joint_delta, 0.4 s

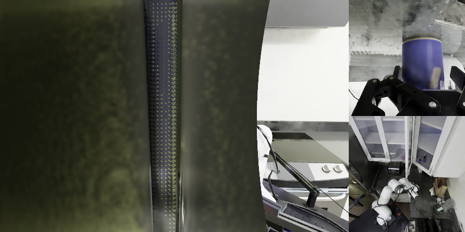R joints 12 39 -20 -122 101 112 -156, 579 112 48, 34 80 -50, -92 40 0, 88. Camera -346 808 785, 69 -64 -34, -68 -74 0

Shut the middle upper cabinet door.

R501499499509499503504501
